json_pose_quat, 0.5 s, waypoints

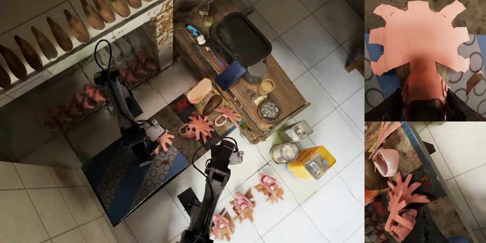R 231 -157 164, 36 30 -88, -41 -80 -44, 0. L -5 33 150, 23 -8 -97, 24 -96 13, 44. Camera 16 -180 1311, 13 19 -97, 84 -54 0
{"right": {"position": [0.231, -0.157, 0.164], "rotation": [0.196, -0.937, 0.250, -0.142], "gripper": 0.000}, "left": {"position": [-0.005, 0.033, 0.150], "rotation": [0.053, 0.984, 0.130, 0.112], "gripper": 0.044}}

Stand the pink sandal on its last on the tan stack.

{"right": {"position": [0.229, -0.164, 0.172], "rotation": [0.120, -0.967, 0.093, -0.203]}, "left": {"position": [0.039, 0.056, 0.204], "rotation": [0.036, 0.984, 0.129, 0.115], "gripper": 0.000}}
